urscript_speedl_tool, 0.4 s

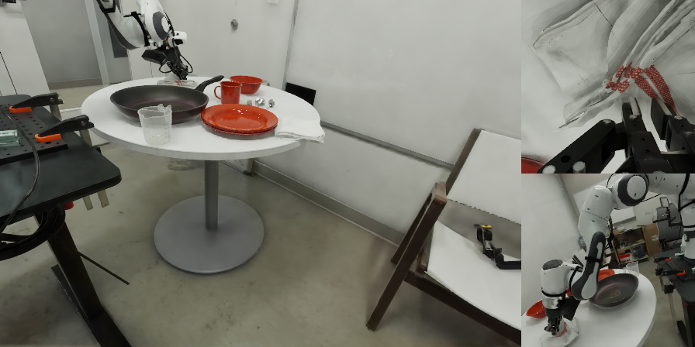R -327 297 1231, 28 90 33, -77 0 64, 18. Camera 328, 5 53 85, 99 -10 0

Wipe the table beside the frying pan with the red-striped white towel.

speedl(in_tool([0.086, 0.002, -0.034, 0.01, 0.10, 0.01]), a=5)
rq_move(205)
